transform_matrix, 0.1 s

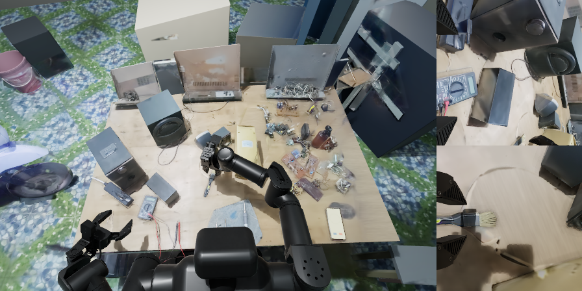R 502 28 71, 3 0 -100, -37 -93 -1, 45. L 272 444 156, 75 -33 -58, -41 -91 -1, 108. Camera 43 11 1182, 49 -2 -87, -4 -100 0
right matrix: 0.931 -0.365 0.029 0.502 -0.365 -0.931 -0.003 0.028 0.028 -0.008 -1.000 0.071; gripper: 0.045
left matrix: 0.521 -0.408 0.749 0.272 -0.246 -0.913 -0.326 0.444 0.817 -0.015 -0.576 0.156; gripper: 0.108

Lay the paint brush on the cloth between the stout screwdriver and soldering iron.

right matrix: 0.929 -0.368 0.031 0.502 -0.368 -0.930 -0.005 0.028 0.031 -0.006 -1.000 0.071; gripper: 0.046
